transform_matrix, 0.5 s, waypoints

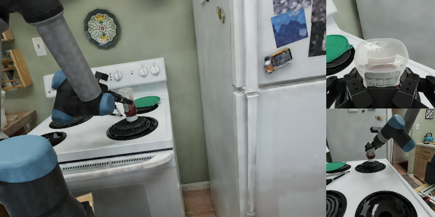R 520 -177 139, 37 -75 -54, -90 -44 0, 68. Camera -404 -271 420, 93 -6 -35, -12 -98 -14
matrix: 0.239 -0.896 0.374 0.520 -0.486 -0.444 -0.753 -0.177 0.841 -0.002 -0.542 0.139; gripper: 0.068

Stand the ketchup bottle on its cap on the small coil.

matrix: 0.238 -0.896 0.375 0.521 -0.484 -0.444 -0.754 -0.177 0.842 -0.002 -0.539 0.125; gripper: 0.029
